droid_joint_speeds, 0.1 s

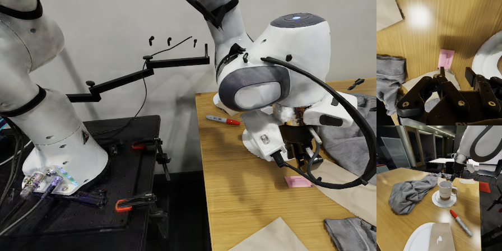R joints -10 28 3 -131 0 175 -12, 586 -68 66, 27 -1 -96, -6 100 -3, 46. Camera 327 -358 459, -2 78 -63, 99 -5 -9

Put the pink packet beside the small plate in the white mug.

[-0.02, 0.15, 0.01, -0.01, 0.07, 0.27, 0.07, 0.48]
